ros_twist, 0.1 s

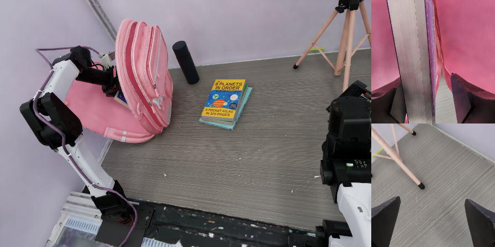R 290 -375 192, 81 -54 -23, -59 -74 -33, 86. L 419 391 179, 49 -33 -81, -1 -93 38, 49. Camera -114 -197 702, 53 41 -74, 24 -91 -33

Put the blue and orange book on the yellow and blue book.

right_twist: {linear: {x: 0.000, y: 0.000, z: 0.000}, angular: {x: 0.00, y: 0.00, z: 0.00}}
right_gripper: {position: 0.086}
left_twist: {linear: {x: 0.000, y: 0.000, z: 0.000}, angular: {x: 0.00, y: 0.00, z: 0.00}}
left_gripper: {position: 0.022}
